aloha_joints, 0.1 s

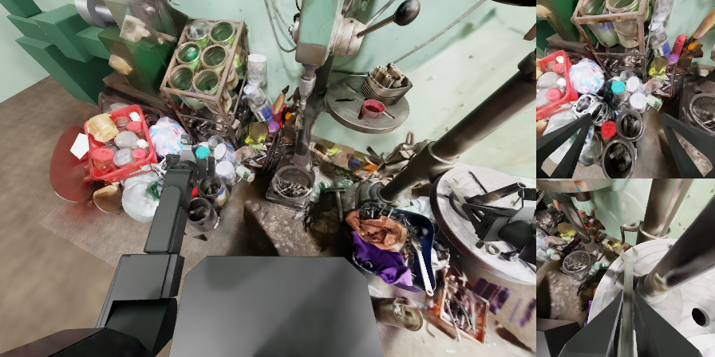R joints 35 43 -27 -94 -46 18 23, 399 -515 477, 81 2 -59, 3 -100 1, 14. L joints 5 -9 1 86 0 1 -35, 599 282 413, 82 11 -56, 4 -99 -15, 99. Torso joints 240. Base. Camera 220 25 935, 50 0 -87, 1 -100 0
[0.083, -0.154, 0.011, 1.498, 0.006, 0.015, -0.612, 0.99, 0.608, 0.756, -0.470, -1.648, -0.811, 0.308, 0.403, 0.14, 0.240, 0.000, 0.000, 0.000]

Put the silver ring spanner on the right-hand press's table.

[0.083, -0.154, 0.011, 1.498, 0.006, 0.015, -0.612, 0.99, 0.611, 0.762, -0.471, -1.647, -0.814, 0.319, 0.412, 0.00, 0.240, 0.000, 0.000, 0.001]
